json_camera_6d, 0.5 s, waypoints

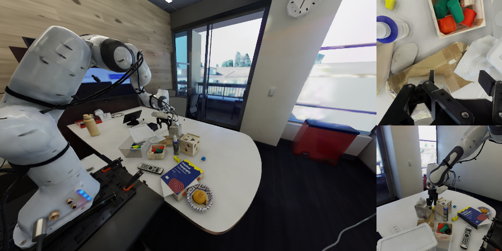R -217 28 967, -5 90 44, -96 -16 22, 72. Camera 660, -1 -90 -44
{"arm": {"position": [-0.217, 0.028, 0.967], "rotation": [-0.267, 0.412, -0.871, -0.962, -0.165, 0.217], "gripper": 0.072}}

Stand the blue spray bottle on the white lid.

{"arm": {"position": [-0.157, 0.041, 0.903], "rotation": [-0.550, 0.366, -0.750, -0.835, -0.265, 0.483], "gripper": 0.072}}
